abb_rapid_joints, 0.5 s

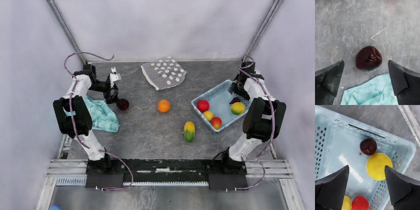R joints -12 100 75 -37 15 21, 380 -424 117, 38 -36 -85, -61 -79 5, 67. L joints 9 105 82 -59 49 78, 374 264 141, 23 -73 -65, -95 -31 1, 88. Camera -165 16 950, 50 2 -87, 0 -100 -3
T_ROB_R: MoveAbsJ [-12.1,100.3,74.8,-36.9,14.8,20.6], vmax, fine, tool0;
T_ROB_R: g_MoveTo 66.7;
T_ROB_L: MoveAbsJ [9.1,104.5,82.2,-58.6,48.6,77.6], vmax, fine, tool0;
T_ROB_L: g_MoveTo 88.5;

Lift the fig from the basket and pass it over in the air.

T_ROB_R: MoveAbsJ [-15.1,102.3,78.8,-38.2,10.6,18.4], vmax, fine, tool0;
T_ROB_R: g_MoveTo 66.1;
T_ROB_L: g_MoveTo 88.8;
